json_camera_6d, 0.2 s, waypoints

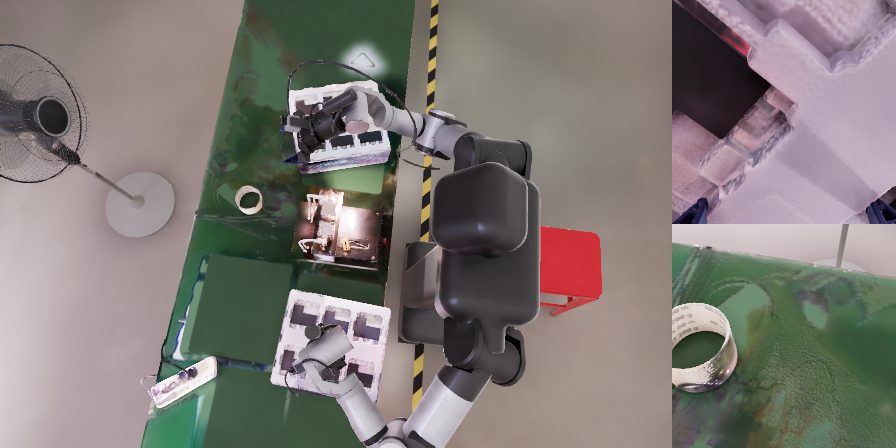R -165 -247 1277, -81 25 53, -13 -96 26, 103. L -15 367 1227, 0 26 97, -52 -82 22, 72. Camera 1379, 0 -26 -97
{"right": {"position": [-0.165, -0.247, 1.277], "rotation": [-0.568, -0.142, -0.811, -0.128, -0.958, 0.257], "gripper": 0.103}, "left": {"position": [-0.015, 0.367, 1.227], "rotation": [-0.852, 0.506, -0.137, -0.524, -0.823, 0.220], "gripper": 0.072}}

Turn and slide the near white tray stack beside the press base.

{"right": {"position": [-0.165, -0.247, 1.277], "rotation": [-0.568, -0.142, -0.811, -0.128, -0.958, 0.257], "gripper": 0.103}, "left": {"position": [-0.021, 0.364, 1.226], "rotation": [-0.828, 0.541, -0.147, -0.561, -0.800, 0.214], "gripper": 0.066}}
